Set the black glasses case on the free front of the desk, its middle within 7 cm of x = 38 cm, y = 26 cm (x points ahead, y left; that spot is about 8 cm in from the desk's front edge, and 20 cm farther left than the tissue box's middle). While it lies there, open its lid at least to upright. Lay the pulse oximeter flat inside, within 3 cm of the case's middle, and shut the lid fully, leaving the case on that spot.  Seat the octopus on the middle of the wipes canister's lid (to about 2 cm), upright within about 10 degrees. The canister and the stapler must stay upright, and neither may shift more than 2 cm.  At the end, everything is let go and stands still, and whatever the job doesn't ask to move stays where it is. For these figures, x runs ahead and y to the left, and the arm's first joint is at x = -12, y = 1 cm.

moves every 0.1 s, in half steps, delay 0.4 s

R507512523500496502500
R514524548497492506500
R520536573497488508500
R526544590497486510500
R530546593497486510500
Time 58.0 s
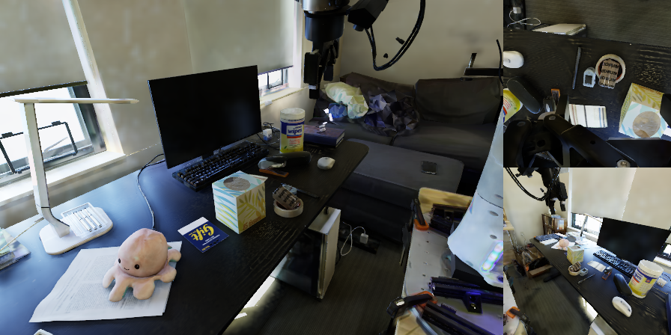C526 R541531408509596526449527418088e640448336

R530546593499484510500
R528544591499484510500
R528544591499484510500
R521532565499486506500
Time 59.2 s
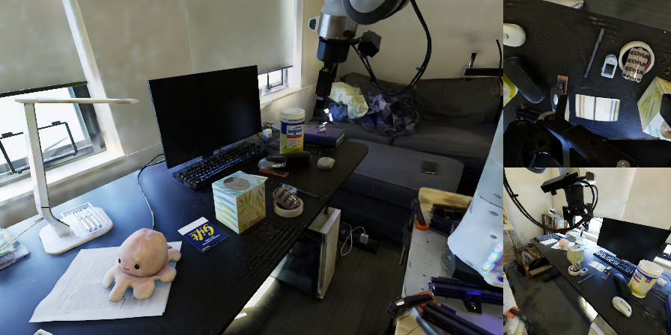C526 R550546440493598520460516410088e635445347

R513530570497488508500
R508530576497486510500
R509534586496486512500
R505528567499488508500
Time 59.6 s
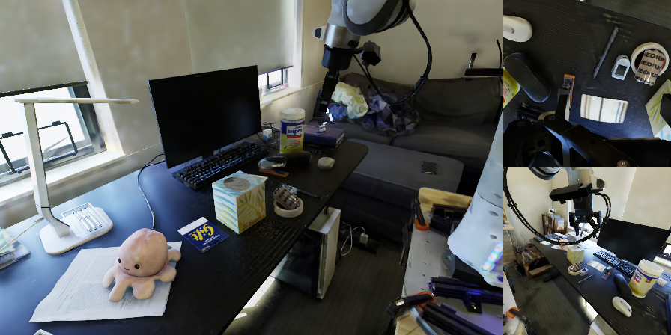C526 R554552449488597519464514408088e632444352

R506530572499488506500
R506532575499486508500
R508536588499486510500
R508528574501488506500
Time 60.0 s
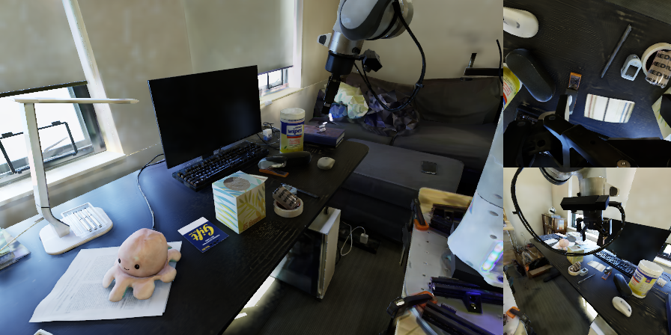C526 R557556459483597516469510406088e628443359

R510530578501488506500
R507532582501486506500
R512536592499486508500
R517542599499484508500
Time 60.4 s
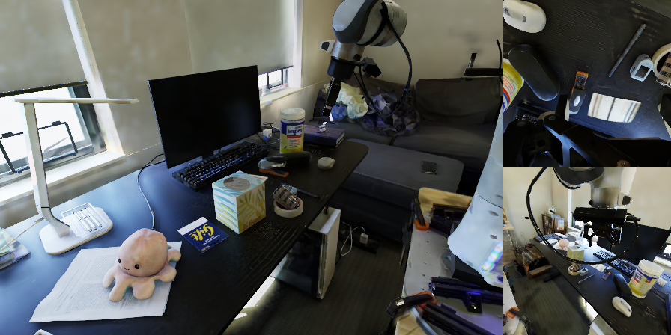C526 R559561468478597513473507404088e621444366

R519546599497484508500
R518546593497484506500
R516550593495482507500
R512554590495482507500
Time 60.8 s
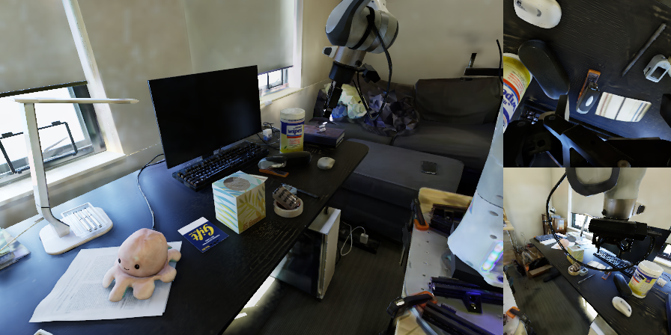C526 R562566478473596511478505403088e612446374

R505550579495484509500
R500558577497484510500
R496564576497484510500
R492554561497488508500
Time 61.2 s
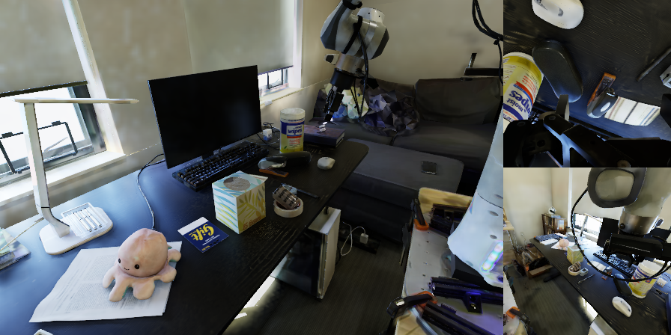C526 R565572490469595508484503401088e601451384

R490560559497490506500
R486564559497494506500
R483568554499494506500
R481574552499496506500
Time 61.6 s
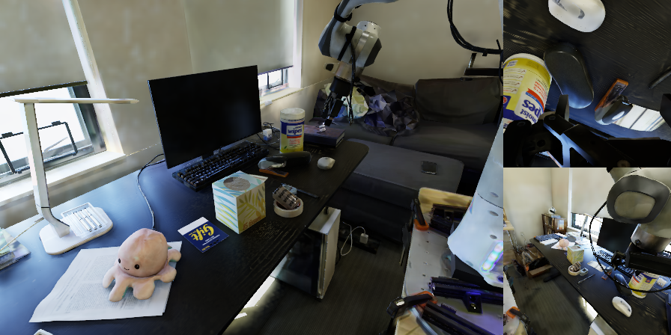C526 R566581500465594505490501401088e594458395

R482572546499496504500
R480566542
R484546532
R484538528
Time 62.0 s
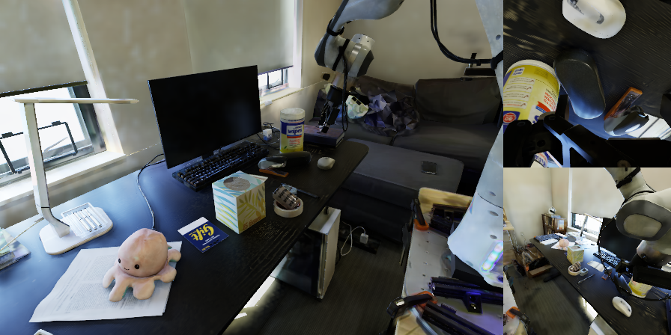C526 R566590507465594503492500400088e590466404

R486530526501498506500
R489526523503498506500
R489524521503498505500
R491522519
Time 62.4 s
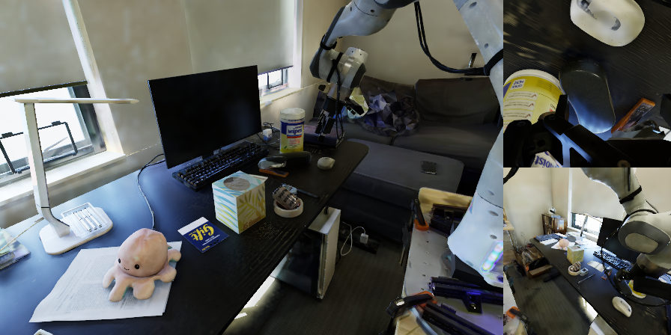C526 R564600510465594502492499400088e587473410

R491520519
R491518519
R493518519
R493518519
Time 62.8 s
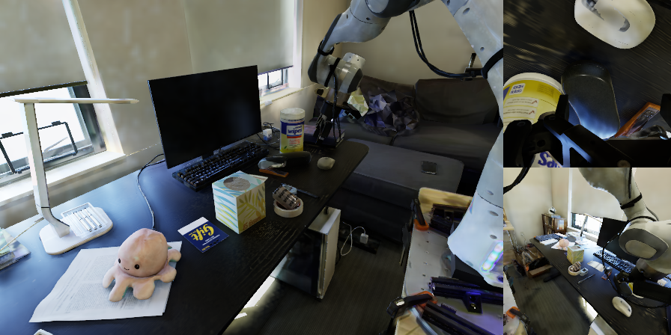C526 R562604512465594501493499400088e586477412

R493516519503500505500
R496510518503500505500
R498506516503500505500
R498502514503500505500
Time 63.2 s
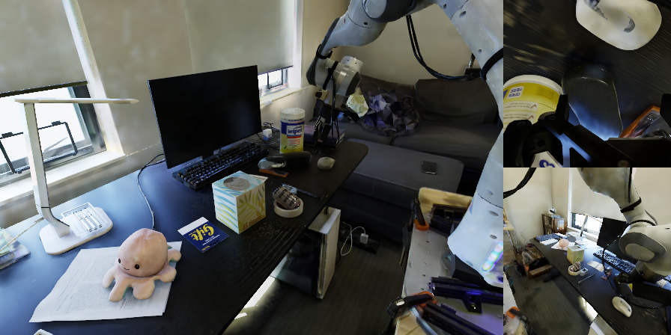C526 R561607513465594501493498400088e586479414

R496500512503500505500
R496500512503500505500
R499500510
R501502508
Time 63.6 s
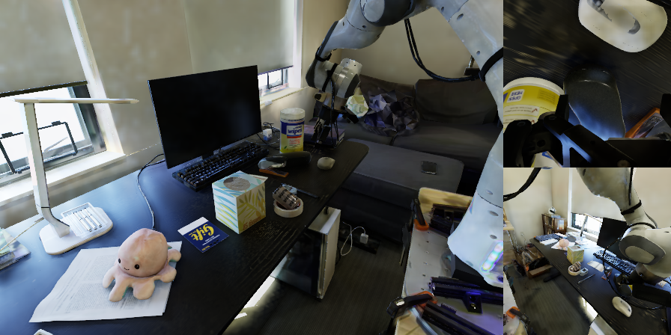C526 R561608513465594501493498400088e586480415

R499502504
hold
hold
hold
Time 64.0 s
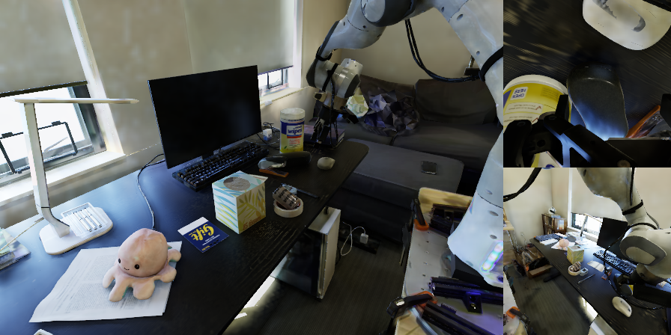C526 R561608514463593502493499400088e586480415

hold
hold
hold
R500512502
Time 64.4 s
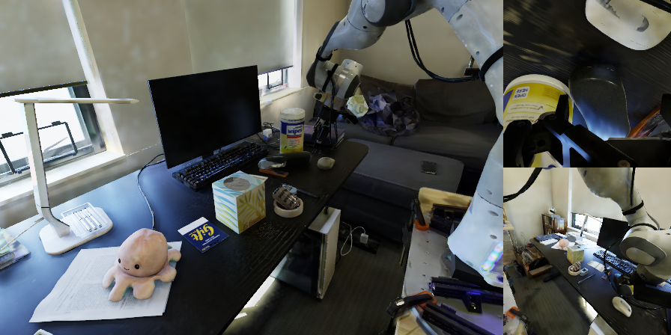C526 R561608515463593502493500400088e586481416

R497526508500504500500
R492538511
R492546513500506500500
R490546513
R488544513
R486540512
R485538510
R485536508
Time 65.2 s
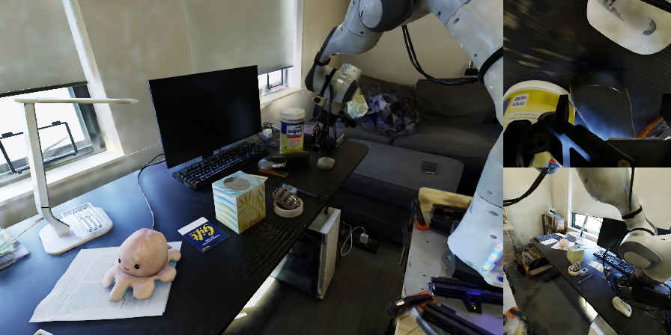C526 R560613516463593503491500400088e586484417

R485534506
R489526507
R489522505
R491518505
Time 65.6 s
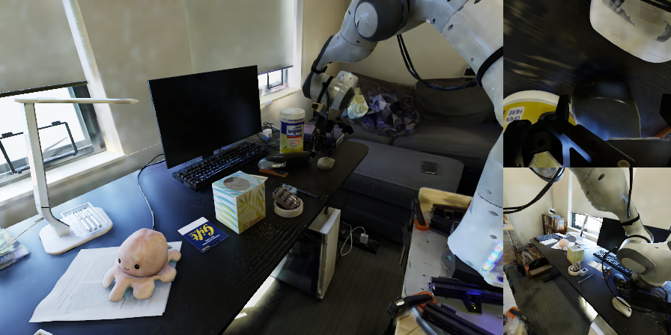C526 R558619516463593503490500400088e584488419

R489516505
R494512503
R492512503
R492514501
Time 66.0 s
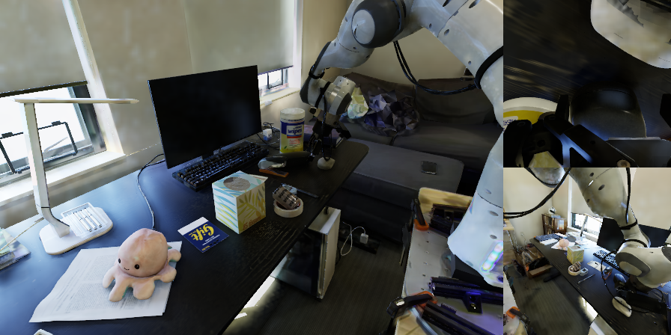C526 R556624516463593503490500400088e584491421

R492512501
R496508501
R498504502
hold
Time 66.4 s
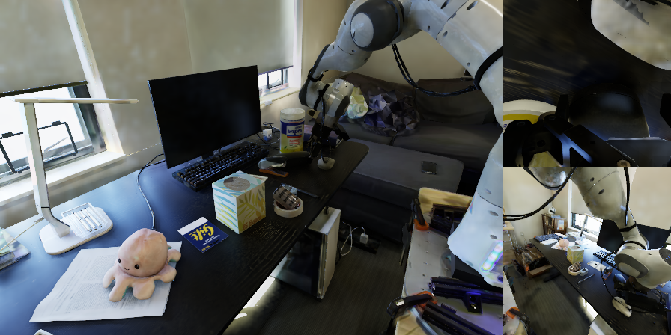C526 R555626517463593503490500400088e583493421

hold
hold
hold
hold
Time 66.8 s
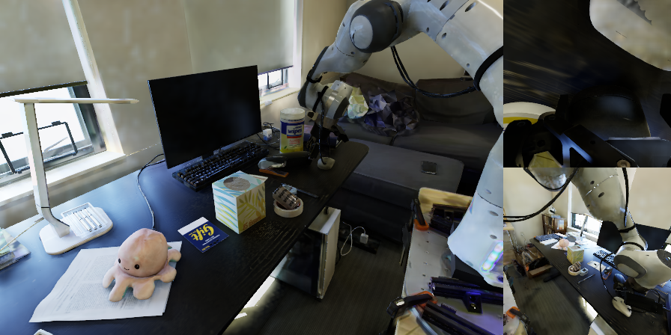C526 R554627516463593503490500400088e583494421

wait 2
R500500500500502498460
R500500500500502498460
R500500500500502498460
R500502498500502500460
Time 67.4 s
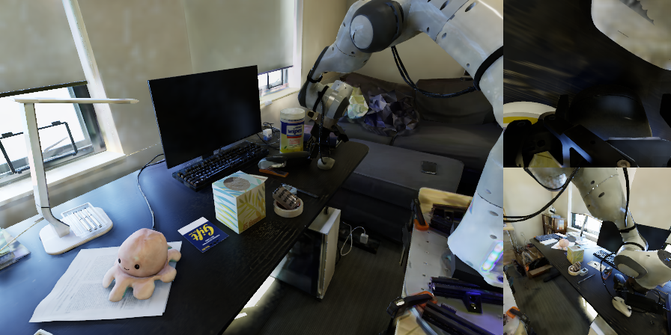C526 R554627517462593504490500400088e583494422

R498502498500502500460
R498502498500502500460
R500502498500502500460
hold
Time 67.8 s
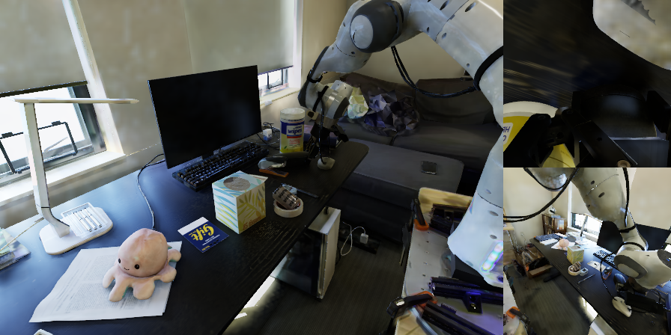C526 R554627517463593504490500401066e583494422

hold
hold
hold
R503472494
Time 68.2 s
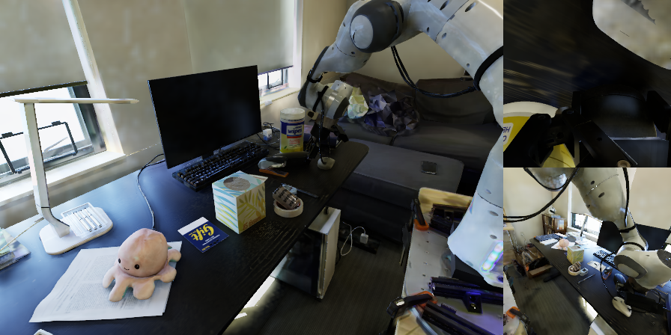C526 R554627517463593504489500401066e583493421

R505442491
R508408487
R511376481
R514360474
R515358464
R513370447494496499490
R511382437492496499490
R508398428490496499490
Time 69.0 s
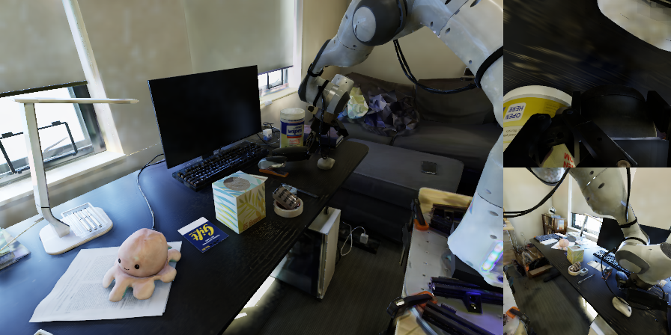C526 R554619519463592507488502401066e584489419

R504410424490496499490
R504420426492496499490
R504426428492496501490
R505432434492496501490
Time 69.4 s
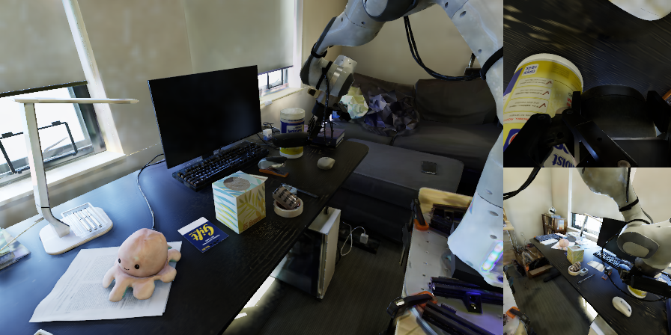C526 R554603517463593508487504401066e586478413

R508438441494496499490
R509444449494496499490
R508450453494496499490
R511460463494496499490
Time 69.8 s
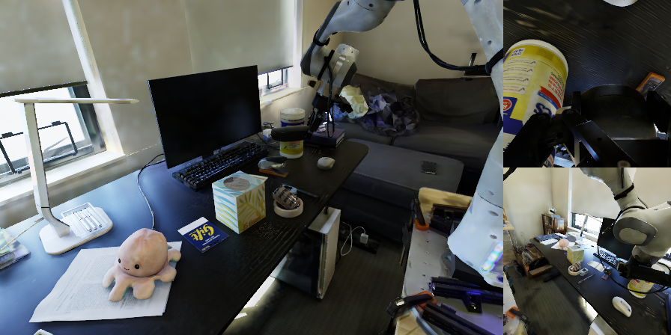C526 R553594510463593507487503401066e588470407

R512468469494496499490
R513472476
R513476478
R511476479
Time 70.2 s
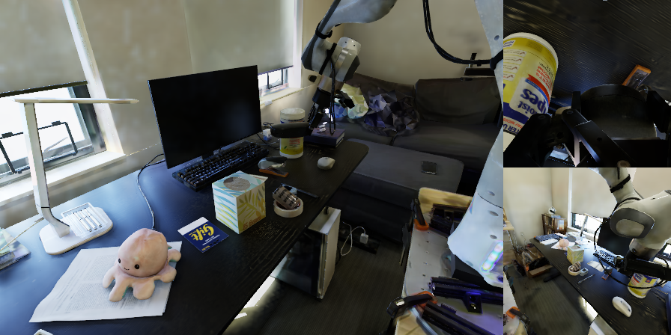C526 R552589506463593506488502401066e589466403

R509476479
R507476481
R504482486
R503490492
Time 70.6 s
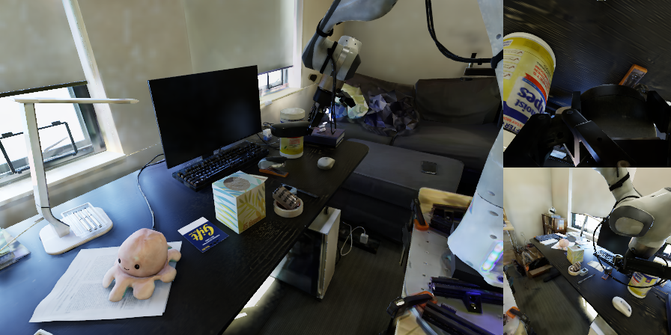C526 R552588505463593506488502401066e590465402

R501498496
hold
R500506502
R499504504
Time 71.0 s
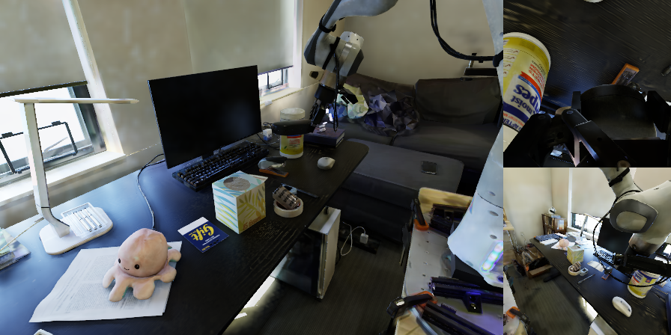C526 R553585503463593504490500401066e591463400

R499504506
R499504506
R499504506
R499504506
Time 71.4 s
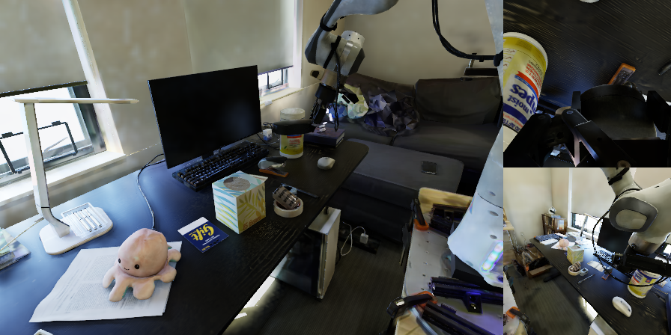C526 R554585502463593503490499401066e591462400

R499504506
R499504506
R499504506
R499502506
R499502506
R499500508
R499500506
R499500506
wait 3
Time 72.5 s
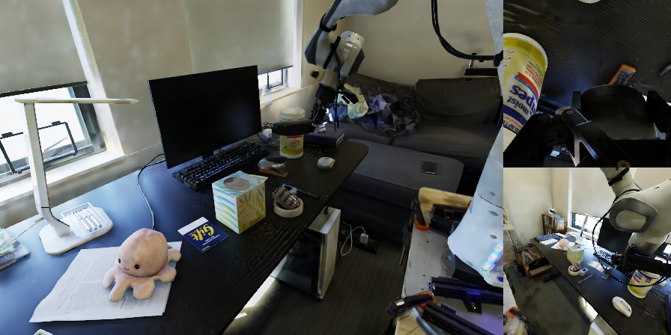C526 R553585502463593503490499401065e591462400

hold
hold
R489498474502504500490
R478498451
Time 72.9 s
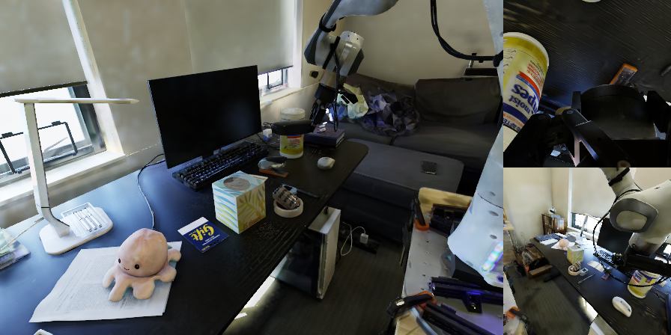C526 R553585502463593503490499401065e591463400

R466496423502508500490
R457490397500508502490
R457484385499508504490
R460478380499508504490
R464478380501510504490
R466478380501510504490
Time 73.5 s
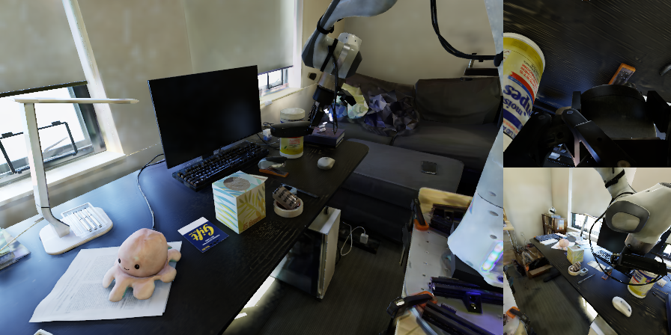C526 R551587499465593505488500401065e590462398

R477480404501508504490
R477480404501508504490
R477480404499508504490
R472482393499510504490
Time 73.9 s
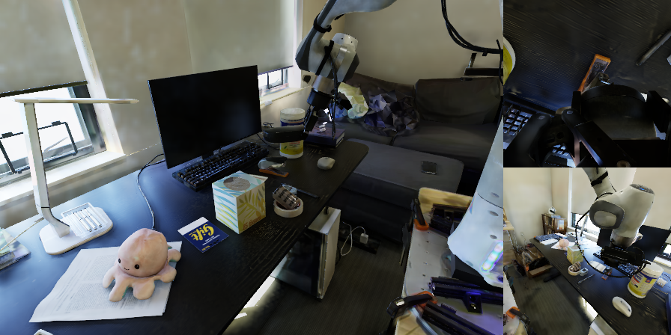C526 R543587486465594506484500401065e591457391

R478482412499508504490
R478482408501508504490
R478482406501508504490
R474482396501508504490
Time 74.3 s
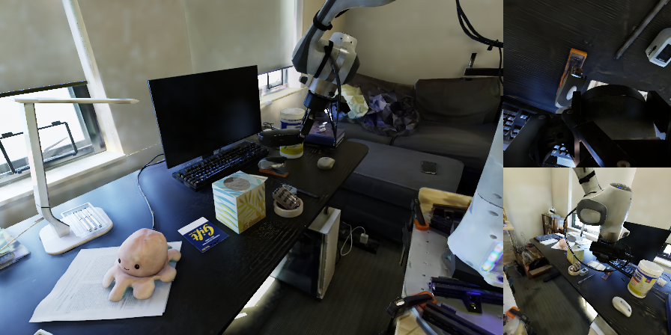C526 R539586475465594507480500402065e593453385

R482484413501506504490
R480482410501506504490
R480482408499508504490
R476482398499510504490
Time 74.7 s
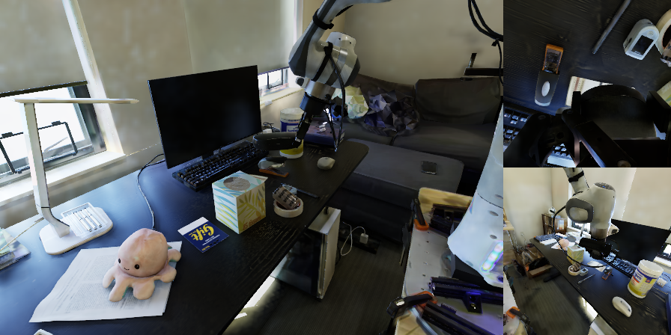C526 R534585464465593508477500403065e595451380

R483484415499508504490
R482484413502506502490
R482484411502506502490
R479484402502508502490
